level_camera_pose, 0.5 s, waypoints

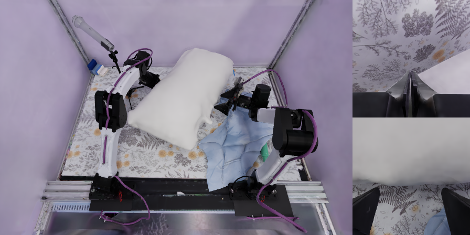R 205 739 529, -87 15 46, 48 12 87, 89. L -102 774 648, 28 90 34, 45 -44 78, 0. Camera 855, -2 86 51, 100 2 0
R551685382413515546548512587089 L474694412528590534545456578000

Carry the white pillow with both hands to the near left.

R546680376420515559560509579089 L479680412542582538553444563000
